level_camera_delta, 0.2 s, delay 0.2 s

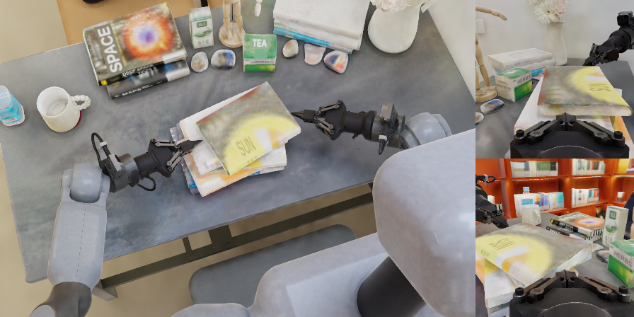R 134 1295 547, -91 30 28, 29 0 96, 0. L -89 1292 476, 81 31 49, 52 0 -85, 0. Camera 1397, 0 95 32, 100 0 0

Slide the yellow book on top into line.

R489502488500498499500 L504500507500501500500
